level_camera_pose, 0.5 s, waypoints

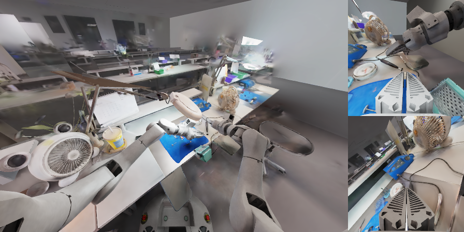R 298 541 598, -13 52 84, 85 50 -18, 0. L 216 561 483, 83 49 26, 30 0 -95, 8. Base. Camera 611, 1 63 78, 100 -1 0
R575635399487552584585550482000 L554640371583549526530500405008 B500500500

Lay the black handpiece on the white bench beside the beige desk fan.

R574636398496557582591537479017 L553639371583549527530502405001
